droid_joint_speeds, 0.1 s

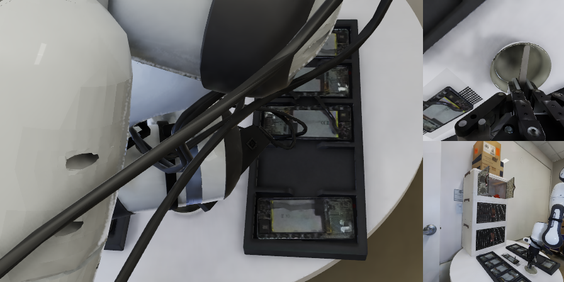R joints -32 42 15 -140 -35 184 -40, 453 -22 45, 13 17 -98, -81 59 0, 10. Camera 0 -207 864, 53 14 -83, 8 -99 -12

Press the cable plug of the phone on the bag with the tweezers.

[0.53, -0.13, -0.18, 0.39, 0.07, -0.75, 0.31, 1.00]
